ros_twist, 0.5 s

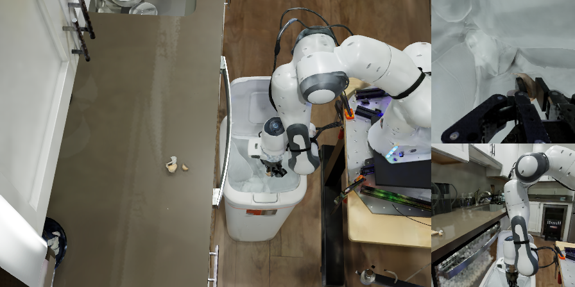R 364 40 -387, -7 0 -100, -71 71 5, 18. Camera 525 849 1403, 3 -45 -89, -100 -8 1

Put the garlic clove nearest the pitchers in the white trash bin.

twist: {linear: {x: 0.000, y: -0.001, z: 0.000}, angular: {x: 0.00, y: 0.01, z: 0.00}}
gripper: {position: 0.067}
